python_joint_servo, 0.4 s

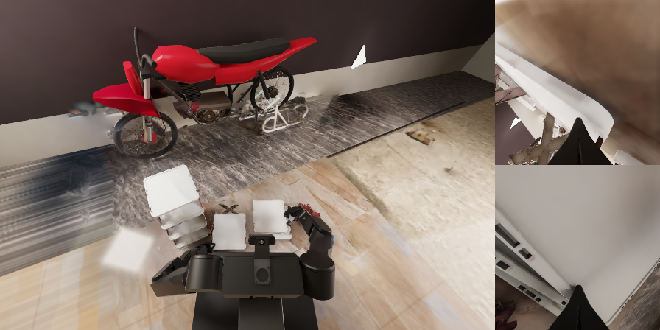R joints -41 25 70 -28 67 -2 -43, 504 -257 64, 24 49 -84, 38 74 55, 0. L joints 2 -39 -44 57 -106 26 11, 294 271 27, 49 -56 -67, 12 80 -59, 0. Camera -123 65 1420, 64 -2 -77, -1 -100 2
right.servo_j([-0.722, 0.428, 1.219, -0.482, 1.162, -0.033, -0.751])
right.gripper.move(0.000)
left.servo_j([0.034, -0.677, -0.772, 0.998, -1.842, 0.447, 0.187])
left.gripper.move(0.000)

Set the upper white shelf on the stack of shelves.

right.servo_j([-0.725, 0.430, 1.218, -0.470, 1.162, -0.037, -0.750])
left.servo_j([0.035, -0.679, -0.775, 0.998, -1.838, 0.436, 0.205])
